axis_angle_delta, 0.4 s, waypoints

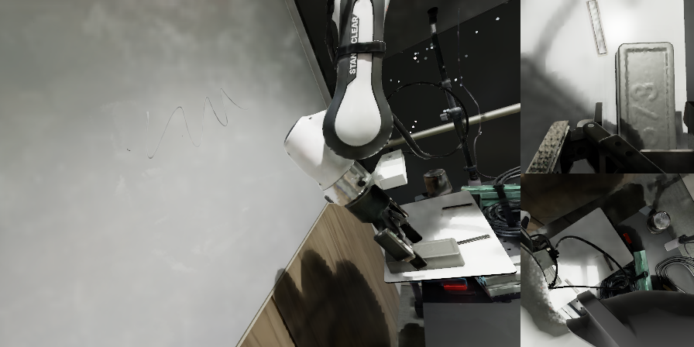R 316 131 79, -42 -4 -91, -9 100 0, 77. Camera 218 609 435, 60 -78 -18, -76 -49 -42

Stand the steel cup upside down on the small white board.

position: 0.0 -0.1 1.3; rotation: 0.80 0.59 0.07 0.5; gripper: 8.8
